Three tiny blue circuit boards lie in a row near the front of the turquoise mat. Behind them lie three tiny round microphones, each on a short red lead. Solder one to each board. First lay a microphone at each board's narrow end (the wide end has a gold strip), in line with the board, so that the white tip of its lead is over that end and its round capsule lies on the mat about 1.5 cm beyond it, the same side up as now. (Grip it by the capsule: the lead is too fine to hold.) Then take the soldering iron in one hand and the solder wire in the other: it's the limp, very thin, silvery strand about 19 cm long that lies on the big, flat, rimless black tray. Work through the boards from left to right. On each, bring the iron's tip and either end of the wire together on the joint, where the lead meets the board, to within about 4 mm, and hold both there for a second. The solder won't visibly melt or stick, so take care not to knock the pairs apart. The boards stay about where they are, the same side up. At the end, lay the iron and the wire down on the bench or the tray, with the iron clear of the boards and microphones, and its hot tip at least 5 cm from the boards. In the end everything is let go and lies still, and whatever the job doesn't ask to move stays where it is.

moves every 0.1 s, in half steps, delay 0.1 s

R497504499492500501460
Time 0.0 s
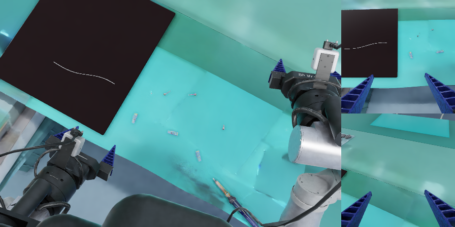C577 R574726330509558581599502488104e555715223 L453757293537558573589500454103e401696185

R496508495481500501460
R486514490462498501460e550454556
R477524485446496503469e559432579
R466540476432492501481
R449558465422490503493
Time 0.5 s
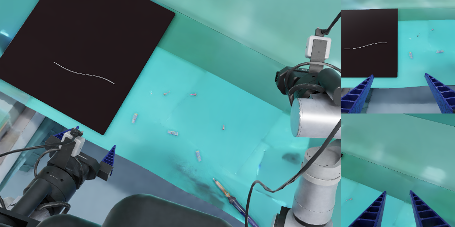C577 R570732326506582557599500489044e562707234 L453757293537558573589500454103e401696185

R435572456430488502500
R426582450441488502500e496442553
R434592443455488499500
R429590445466486500500
R423592445477484502500
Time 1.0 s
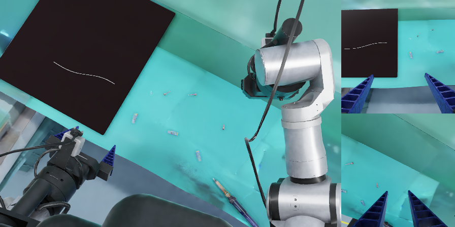C577 R552752314501600509600499501041e559694250 L453757293537558573589500454103e401696185

R425592446485484501500e480530482
R436580453494488500500e494528477
R451566460497490497500
R467544474499492498500
R475528484
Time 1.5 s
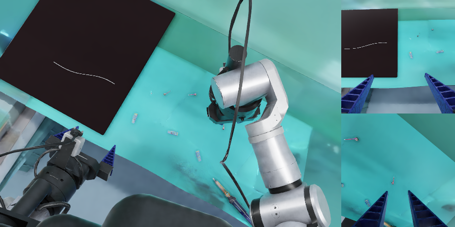C577 R536771303500600500599500512041e554700246 L453757293537558573589500454103e401696185

R492512495e515496499
R497504497e516492503
R508498504
hold
hold
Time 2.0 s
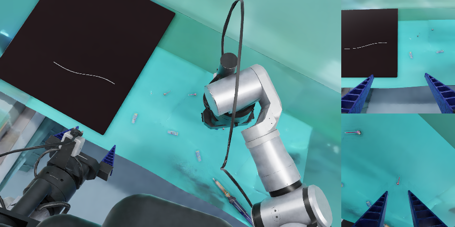C577 R534774301500600500599500513041e554701246 L453757293537558573589500454103e401696185

R499510503500498500480
R499520503501498502480
R500526500500500500488
R501528497e510492505
R501522496e515488507
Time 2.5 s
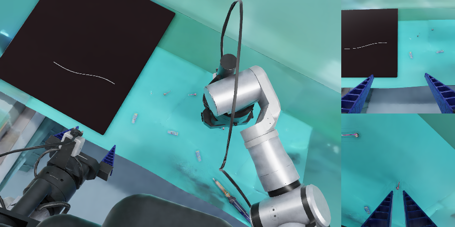C577 R533777302500600500599500514021e554701246 L453757293537558573589500454103e401696185

R509510501
R502506499
R500504500
R500504500
Re510492503
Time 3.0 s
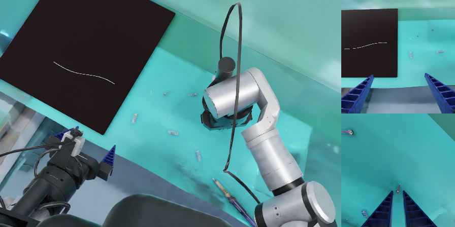C577 R534780302500600500599500514020e555700247 L453757293537558573589500454103e401696185

Re510492503
R506498500
hold
R499502496
hold
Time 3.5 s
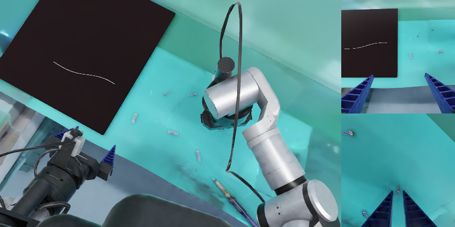C577 R534780302500600500599500514020e556699247 L453757293537558573589500454103e401696185

hold
hold
hold
hold
R501502502500500500486
R501504502500500500486
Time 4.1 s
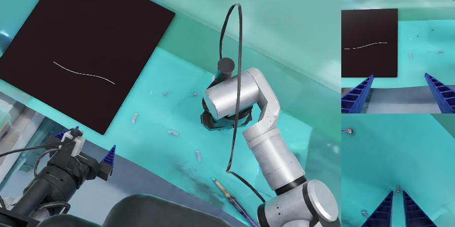C577 R534780301500600500599500514017e556699247 L453757293537558573589500454103e401696185

R500502500500500500494
hold
R496492495500498500500e516490503
R495482491e522488503
R484472474502488499500
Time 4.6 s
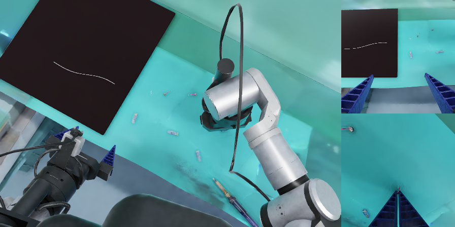C577 R533779301500600500599500514005e558698247 L453757293537558573589500454103e401696185

R469472450500482500500
R452484420498476501500
R445490407500472500500
R449500412500474500500e523510475
R456506427501478502500e520500486
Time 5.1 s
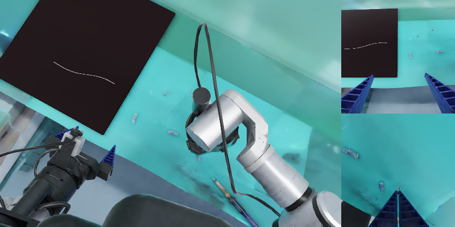C577 R523774285500600500595500531005e563701241 L453757293537558573589500454103e401696185

R475510456500486500500
R483510472498492501500
R493508488
R495504493e504494505
Re504492505
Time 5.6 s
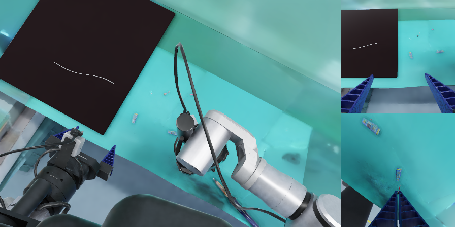C577 R518776276500600499592500539005e566702239 L453757293537558573589500454103e401696185

hold
hold
hold
R496506501
R494512502
R496516499
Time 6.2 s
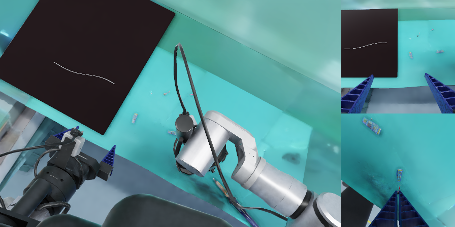C577 R518777276500600500592500539005e566701240 L453757293537558573589500454103e401696185

R497518499500498500500e503490508
R499514496e506488511
R504506501
R503504501
hold
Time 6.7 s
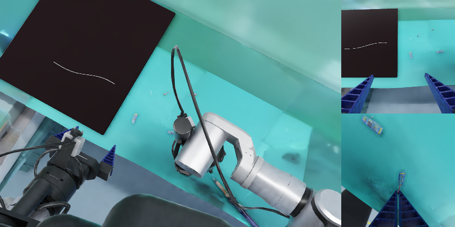C577 R518780276500600500592500540005e566700241 L453757293537558573589500454103e401696185

hold
hold
R500500500500500500539 L505502502491502503460
R500498500500500500539 L513504506484504508460
R503486497503500501526 L533498520469512515460
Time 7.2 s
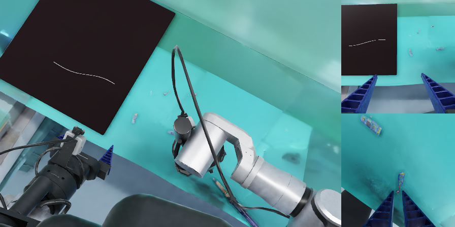C577 R518780276500600500592500540027e567699240 L453758292537562569589499454080e401699189

R506476493503498501507 L546502526453518522470e495610674
R525468474510492509500e564478470 L574500545443530529482e523624779
R539464456518488515500e598472436 L593506557433542537494e569590847
R560470425527482520500 L616512573437558538500e602534850
R563474411534478528500 L629510585447568536500e627474818
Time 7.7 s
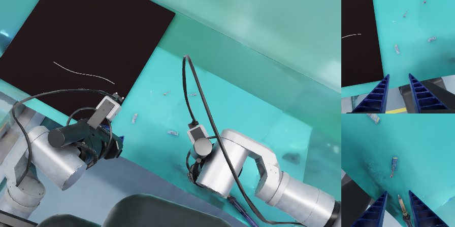C577 R523774272495600508590501544043e578696235 L465763296534587535581493442040e404718224

R576482398537476527500 L633512590468574529500e630436751
R572488399539478524500 L630520587483572519500e627418679
R561498405530482519500 L622530577501564508500e613424612
R556506420525486516500 L611534566511558502500
R538510446515492512500 L589532553515548501500
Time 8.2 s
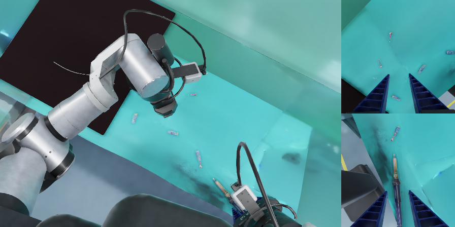C577 R542769250467585540577501564043e604670190 L500769317524597497529490405040e435705278

R529514464506496504500 L573526543517538500500
R510506488 L544520528511524502500
R508506493 L528512518505514502500
L512506510503506501500e512482510
L503502503e499490509
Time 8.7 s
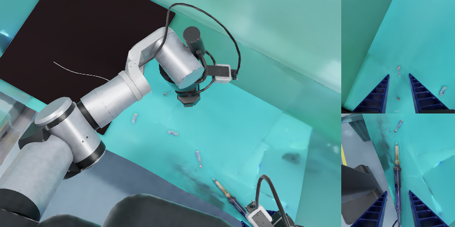C577 R546771244462582543575500566043e604662183 L515774325524597501503500400040e451697283

L495502504
hold
hold
hold
L502510499500496500479
L504520499500492500479
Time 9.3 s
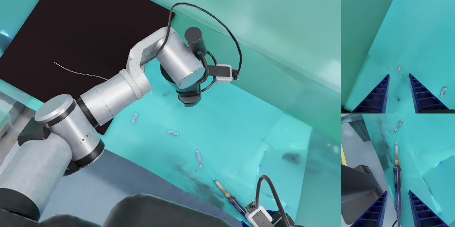C577 R547771244462582543575500566043e604662183 L515774325524597501504500400035e451696284

L503526497500492500489
L501526497500494500500
L499518498
L499510498
L499508498e499490509
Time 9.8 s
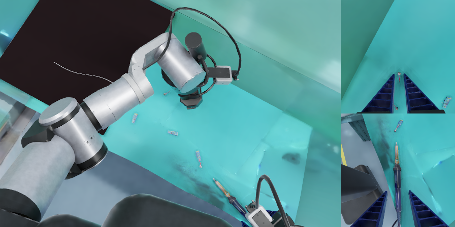C577 R547771244462582543575500566043e604662183 L516779325524597502509500400020e452697283

L499508498e497488510
L494506502
L494506500
L494506500
L494506500
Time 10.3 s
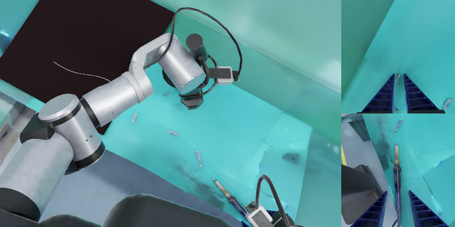C577 R547771244462582543575500566043e604662183 L517779325525597502508500400020e452695284

L494506500
L494506500
L494506500
L493506498
L493506498
L493506498
L495506498
L495506498
L493506498
L493504498499500503486
L495502498499500503486
L496502499499500503494
L496502499
L493494498498492501500
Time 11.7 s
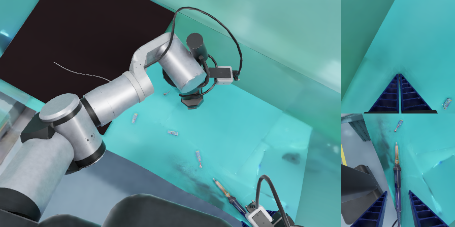C577 R547771244462582543575500566043e604662183 L516779325524597502509500400005e452695284

L492486496496486501500
L495480491493466505507e493490511
L497474491490448508500e502486510
L491476486489430510500
L491478482487414511500
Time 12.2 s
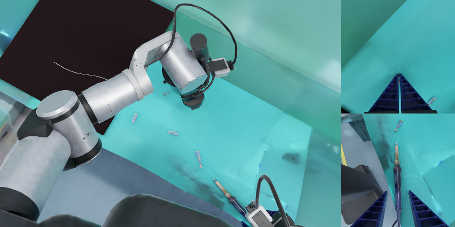C577 R547771244462582543575500566043e604662183 L513776324518598503542495409005e451694285

L492480477489408510500
L491482480491406512500
L490486478495406510500
L488488479498406511500
L487490477500406511500e503502497
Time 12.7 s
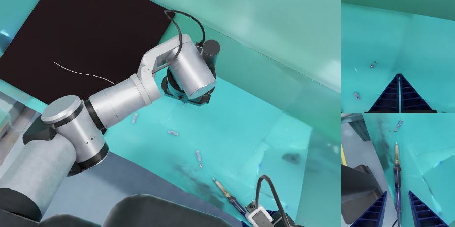C577 R547771244462582543575500566043e604662183 L508773319502600505597499477005e454696283

L490490478503406509500e502500499
L487492481508408510500
L488494479510408509500
L489498476512408509500
L490498478514408510500e507506491
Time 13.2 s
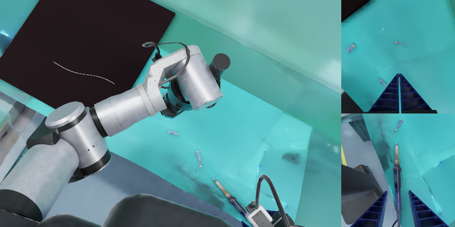C577 R547771244462582543575500566043e604662183 L503772314487599506577506563005e455698281

L492500479513424506500e504500499
L491500488513442506500
L493500492510462505500
L499500492505476502500
L501500497502488499500e499492509
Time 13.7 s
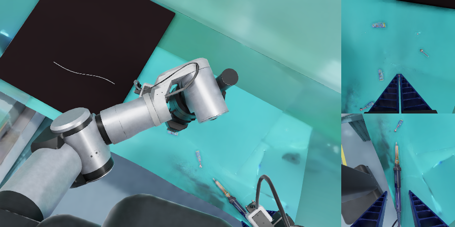C577 R547771244462582543575500566043e604662183 L500773310477597507532501595005e456700278

L504498499e498490511
L502496506
L504496501
L504496501
L504496501
L504498501
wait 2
L495500493
L491500486
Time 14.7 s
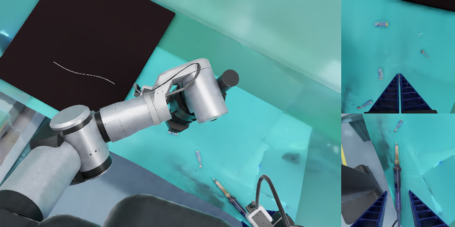C577 R547771244462582543575500566043e604662183 L501773309477597506527500596005e455699279

L475504473
L465506464e452512509
L463518462e451508512
L467526469
L483528476
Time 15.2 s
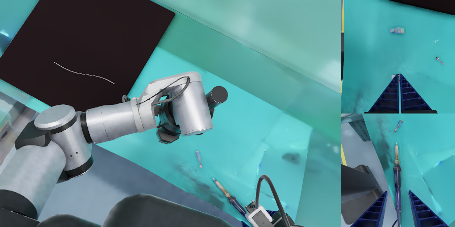C577 R547771244462582543575500566043e604662183 L494775302477597506526500596005e447702280

L493522492
L498514501e496482518
L497510499e498476524
L495502508
hold
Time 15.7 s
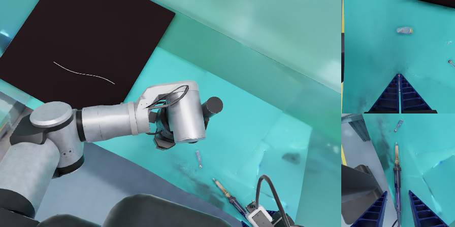C577 R547771244462582543575500566043e604662183 L493779300477597506527500596005e444701282

hold
hold
L498500501501502502535
L498498501501502502535
L499490503498508501522
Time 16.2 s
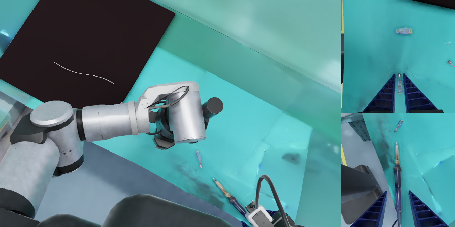C577 R547771244462582543575500566043e604662183 L493779300477597507527500596026e444700283

L499484504496514499500e494470525
L501480515493534498500e493460534
L501478527491554499500
L505482530484574497500
L503486537482588496500
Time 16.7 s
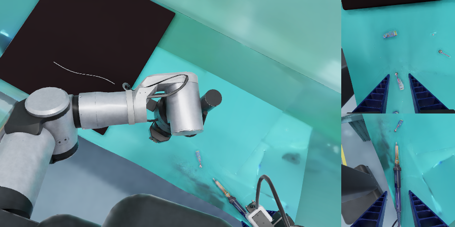C577 R547771244462582543575500566043e604662183 L493775302479598506551506586039e443695287

L500490540483592495500
L502494540483592495500
L502496540485594495500
L500498540488594496500
L499500539490594495500
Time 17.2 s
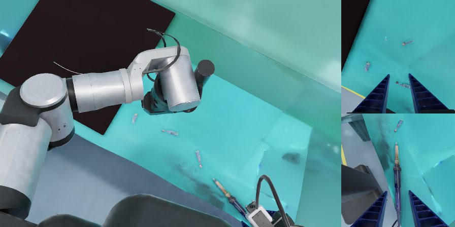C577 R547771244462582543575500566043e604662183 L494773312489599503599511504039e443687292

L502500540489594493500
L500504540491592493500
L499506539495590493500
L500508530498576494500
L501508525498562494500
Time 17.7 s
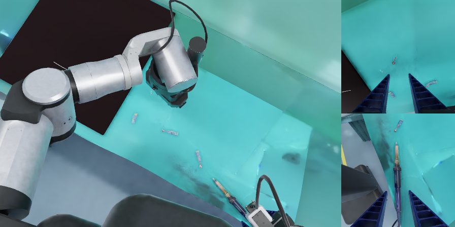C577 R547771244462582543575500566043e604662183 L494774321497600501571503430039e445683293

L500506517499542496500
L502506510499524498500e506510493
L501504504500510500500e504510494
hold
hold
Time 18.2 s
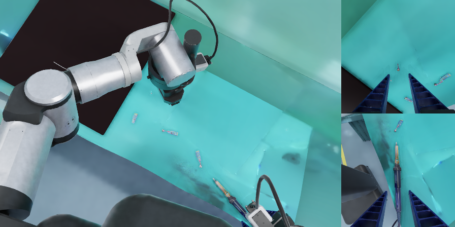C577 R547771244462582543575500566043e604662183 L495775325500600500544500410039e446684293

hold
L499508498498500501480
L500514500498496501480
L500518500500496500489
L500518500
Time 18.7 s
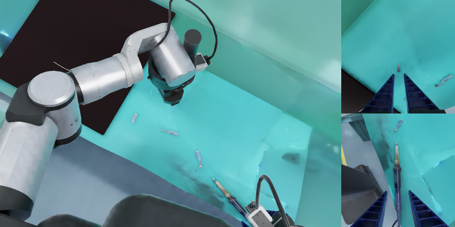C577 R547771244462582543575500566043e604662183 L495777325500600500545500411020e447685292

L500514500
L500510500
L500504500
hold
hold
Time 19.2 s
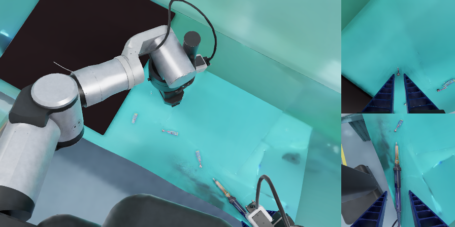C577 R547771244462582543575500566043e604662183 L495779325500600500545500411020e448686292

hold
L500502500500500500486
L500502500500500500486
L500502500500500500494
hold
L494492496500496500500
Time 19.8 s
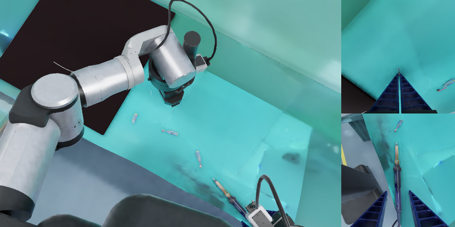C577 R547771244462582543575500566043e604662183 L495779325500600500545500411005e447686292

L490480491500492500500
L472472470500476500507
L457470452500462500500
L436480430500448500500
L429486415499438498500
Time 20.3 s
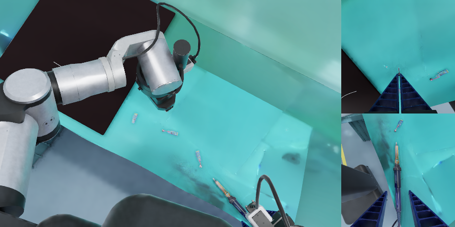C577 R547771244462582543575500566043e604662183 L488775320499600500562501421005e436685294

L432498418499446498500
L446504433499456498500
L466508455499470498500e452522475
L478508474500482500500e472520481
L493502488500492500500
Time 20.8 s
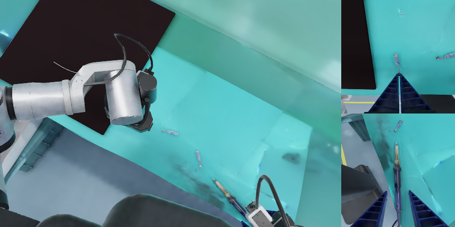C577 R547771244462582543575500566043e604662183 L472775302500600500591500459005e413689289

hold
L501496502
hold
L501498504
hold
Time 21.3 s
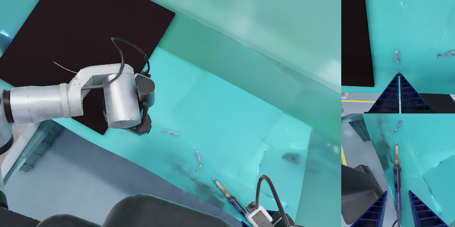C577 R547771244462582543575500566043e604662183 L472775301500600500592500461005e412690288

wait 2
L498506501500498500500
L498512501499494498500
L498518501
L498518501
L499514498
L501510496
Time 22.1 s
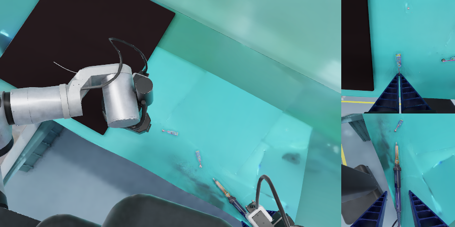C577 R547771244462582543575500566043e604662183 L471778302500600500593500463005e412691287

L501504497
hold
hold
hold
L499502498500500500535
L499500498500500500535
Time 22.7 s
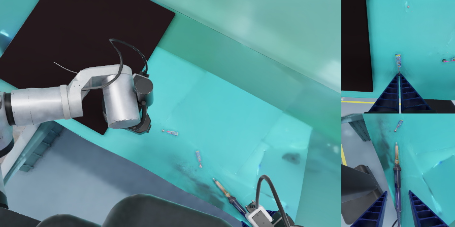C577 R547771244462582543575500566043e604662183 L471779302500600500593500463011e412691287

L499490503500502500522
L498478505500506500500
L489470523500528500500
L482466538500548500500
L471472562501564502500
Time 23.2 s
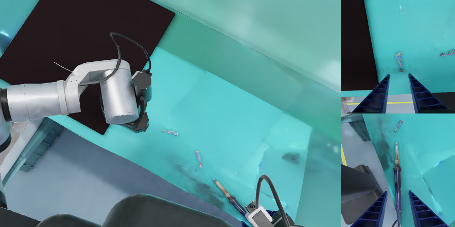C577 R547771244462582543575500566043e604662183 L470775304501600499586499449039e411688289

L467478572500578500500
L462486578502582499500
L462492576503584501500
L463498573501584502500
L464500575500582500500e503496503
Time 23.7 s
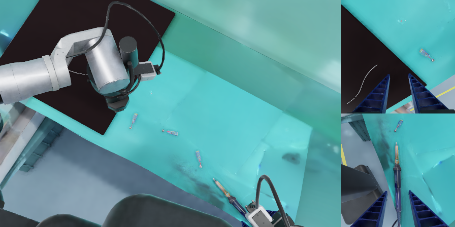C577 R547771244462582543575500566043e604662183 L462771322500600499526499403039e411680292

L466504564502568499500e504502501
L474508550500554500500
L484510531500536500500
L491508522500520500500
L496504508500508500500
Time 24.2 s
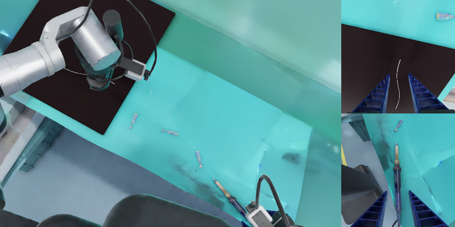C577 R547771244462582543575500566043e604662183 L455772335500600500473500404039e412679293

hold
hold
hold
hold
R498506501500500500491 L500504500500498500486
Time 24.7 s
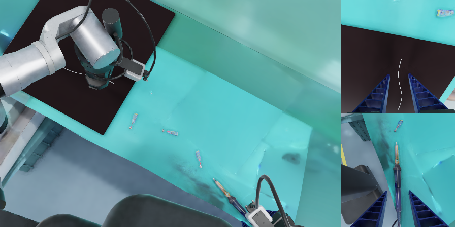C577 R547771244462582543575500566043e604663183 L455773336500600500472500404039e413680293

R498514501500500500491 L500508500500494500486
R500528500500500500494 L500518500500490500492
R502538499 L500526500500488500500
R500530500 L499522498500492500500
R500520500 L497514499
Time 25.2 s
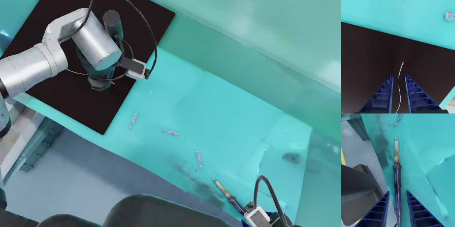C577 R547777244462582543575500566035e603667182 L455776336500600500478500402026e414681293

R499512503 L497510499
R499510503 L499510498
R499504503 L500506500
hold
L499504498
